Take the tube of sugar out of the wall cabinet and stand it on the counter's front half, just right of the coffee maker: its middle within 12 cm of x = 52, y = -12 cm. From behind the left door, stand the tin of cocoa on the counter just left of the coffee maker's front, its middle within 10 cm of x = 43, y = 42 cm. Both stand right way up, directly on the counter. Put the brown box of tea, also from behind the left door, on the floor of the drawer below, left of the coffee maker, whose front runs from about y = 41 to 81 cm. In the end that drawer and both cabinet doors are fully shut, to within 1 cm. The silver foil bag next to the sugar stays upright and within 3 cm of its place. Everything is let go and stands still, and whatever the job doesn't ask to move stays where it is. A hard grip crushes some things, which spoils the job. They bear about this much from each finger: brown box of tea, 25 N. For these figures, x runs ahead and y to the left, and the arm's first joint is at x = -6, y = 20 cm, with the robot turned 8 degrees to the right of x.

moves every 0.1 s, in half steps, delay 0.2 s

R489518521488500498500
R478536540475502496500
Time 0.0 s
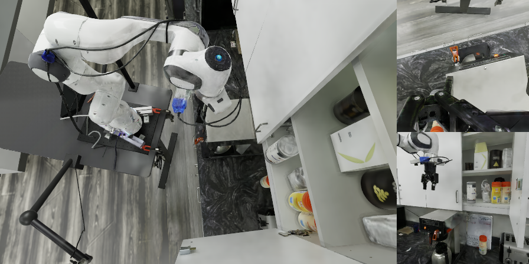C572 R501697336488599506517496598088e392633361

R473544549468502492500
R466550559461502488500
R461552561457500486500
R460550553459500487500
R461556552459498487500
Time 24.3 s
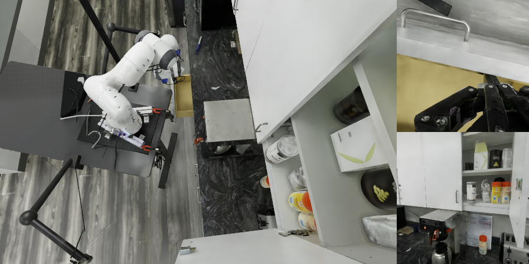C572 R447875476497600495470504595000e447712423

R405496483500492521500
R422496485499496518500
R428496486500496516500
R435494485500496516500
R441494487499496515500
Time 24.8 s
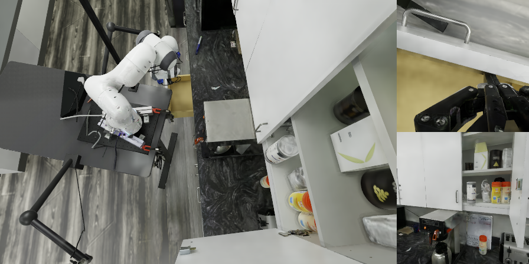C572 R436875475490599495466502594000e448713423

R443494487500498513500
R445494488500498513500e507500495
R447494489498498512500
R447494489498498512500
R447494489499498511500
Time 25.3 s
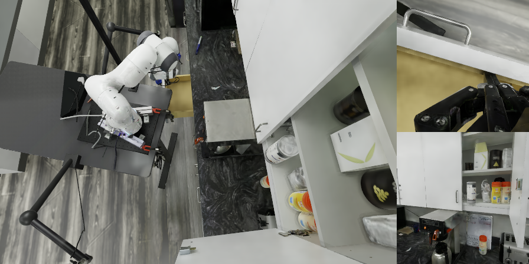C572 R432875474486599495464500593000e448713422

R448494490499498511500
R456494490500498509500
R462494491500500509500
R466494491498500508500
R468494492499500506500
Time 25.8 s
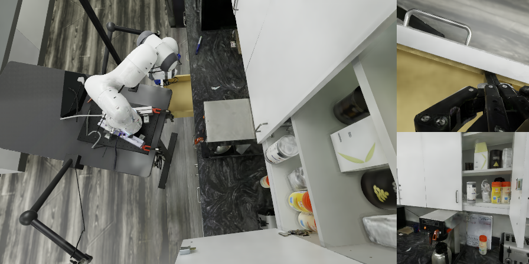C572 R429875474484599495463499593000e448713422

R468494492499500506500
R470494493499500506500
R476494494
R486496497
R496498498
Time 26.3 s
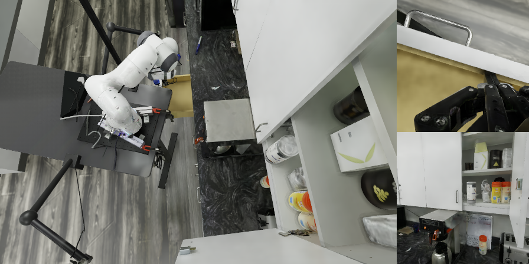C572 R426875473482598494463498593000e449713422

R506498501
R511500501
R511500501
R511500501
R511500501
R511500501
R511500501
R511500501
R510500503
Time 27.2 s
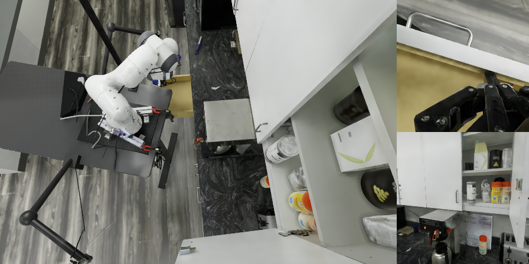C572 R424874473480598494463498593000e449713421

R508500502
R506500501
hold
hold
hold
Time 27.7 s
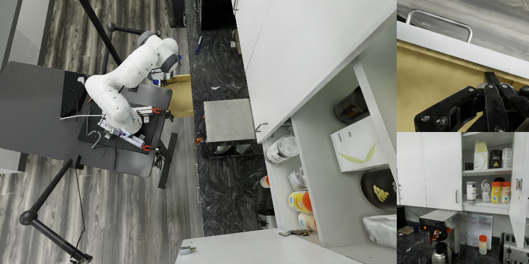C572 R425874473481598495463498593000e450711421

R513472498
R522442501
R536412497499502497500
R542390489501504498500
R558382463503516495500
R573382437505528491500
R583388418505538487500
R588390409508546481500
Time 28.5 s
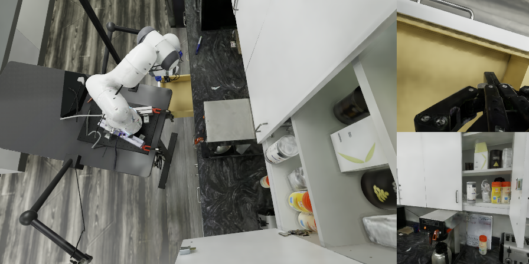C572 R439858471486599497469498595000e451698416

R585390405509550480500
R582388408509550480500
R579386413509550480500
R576384418509548480500
R575384420509548480500e420392484
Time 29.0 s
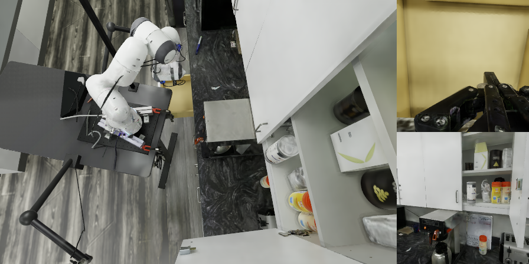C572 R460842455500600503496497600000e447678411

R572384421509546480500e418398483
R570382422507546479500
R566382424507546479500
R563382425507546479500
R561382424508544481500
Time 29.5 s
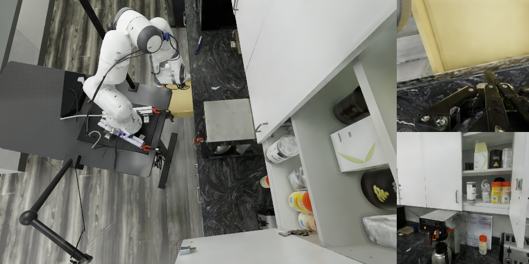C572 R476825441514599503518495598000e437664407

R559380425508542481500e438418437
R557380424508540481500
R553378422507536483500
R550376420505534482500
R542372423504530484500
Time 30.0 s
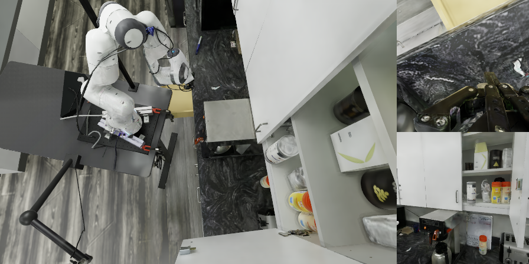C572 R493805426529596500538489592000e426650398

R536368424506526485500
R526364430508520486500
R521362432509516487500
R513358434511512488500
R507354436514508487500
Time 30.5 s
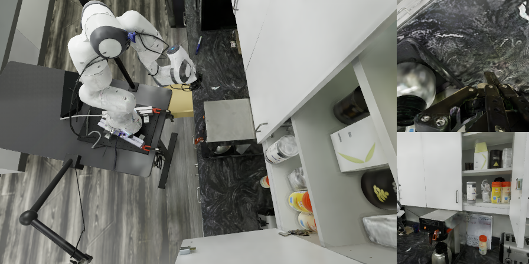C572 R505782411541591494548484586000e417640377

R506354438516504488500
R511352433516500488500
R517356427513496489500
R523358424508492489500
R530366419505488487500
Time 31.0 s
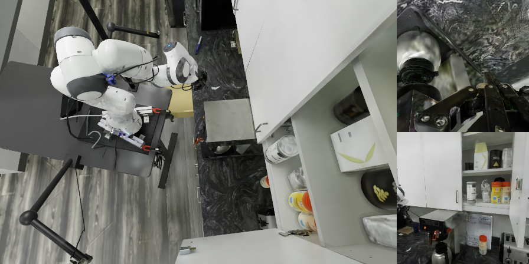C572 R512755396549587497550476583000e405638339

R535374414502486488500
R545386408497482489500
R557394403494480490500
R559416411492480493500
R560438419491480495500
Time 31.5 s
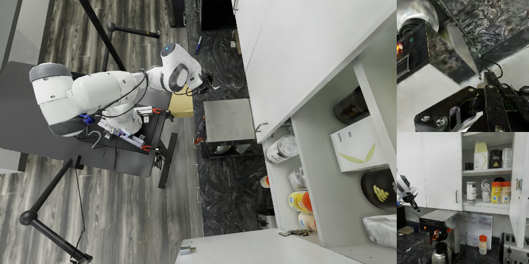C572 R520735380555583500541473587000e394645319

R558454427490480497500
R543468450492484498500
R544468451494486499514
R547466450492486498500
R555462441492484498500
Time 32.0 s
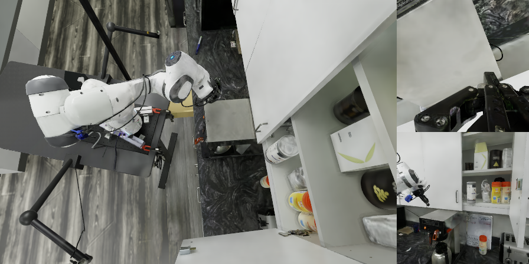C572 R529727365558581500532478592002e391649313

R547468455494486499493
R547466450494488499500
R549466447492488498500
R553462435490488497507
R545468450494490499507
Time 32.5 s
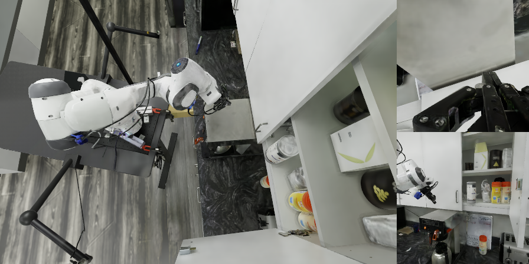C572 R536722354559580499525483595004e392650311

R545466447493492501516
R547464443491492500511
R550460434489492499509
R542466448491494500500
R542466443491496500512e523494508
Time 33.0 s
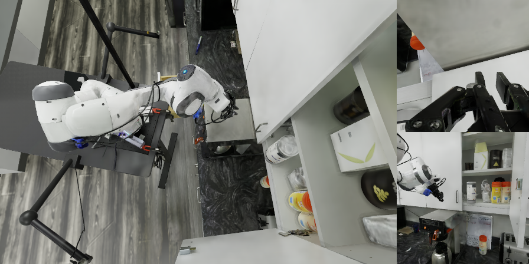C572 R544717341560580496521490597022e394651309

R545464438490496501512
R551462427488498501510
R545466442488498501500
R552474453490498501506
R556482464490498501506
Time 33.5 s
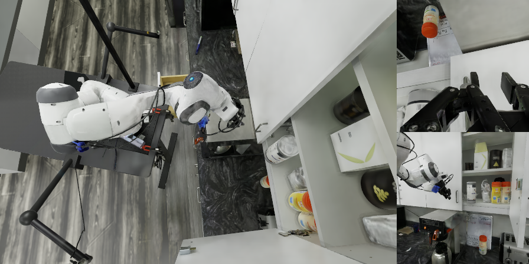C572 R549713329561579492519495598034e397652308

R560484469493500501500
R555484473493500501500
R552484480494500499500
R546484486
R541484491
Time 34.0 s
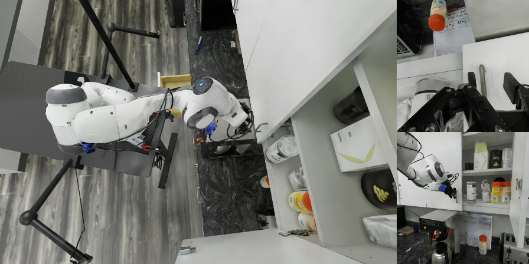C572 R556713324560580490519498598040e402652308

R539484491
R536484492
R536484492
R535482494
R532480495
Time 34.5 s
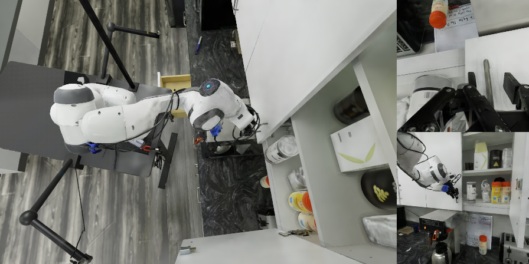C572 R560715322559580490519498598040e407653308

R527478496
R522478498
R517478498
R515478497
R515478497
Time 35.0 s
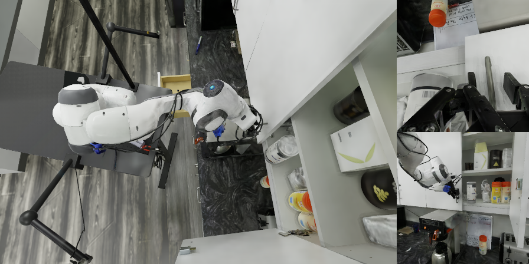C572 R563715322559580490519498598040e409653309

R515478497
R514480499
R511484501
R506492501
hold
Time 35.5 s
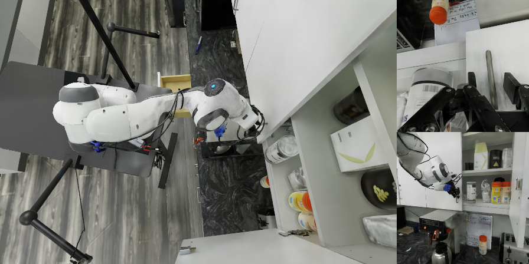C572 R564712322560579489519499598040e410652310

hold
hold
R497504501
R496502503
R498502504
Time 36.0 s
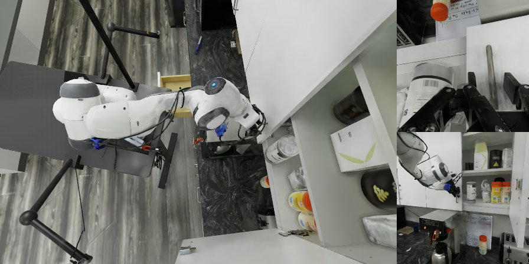C572 R565712321560579488519500598040e410651311

R498502504
R498502504
R498502504
R498502504
R498502504502500501460
R498502504502500501460
R498500504502500501462
R498500504500500500472
R499498502500500500481
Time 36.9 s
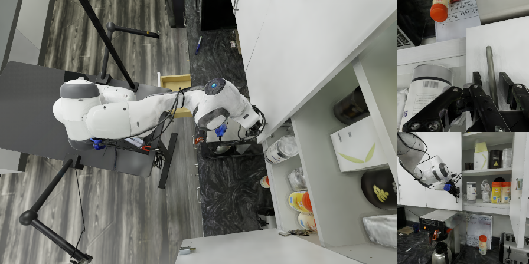C572 R565712322560579489519499598014e410651311

R498498499500500500490
R498498499500500500491
R498498499500500500491
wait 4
R474498497499504502491
R451498498499506502491
R423498499499510502491
R408498502498514499491
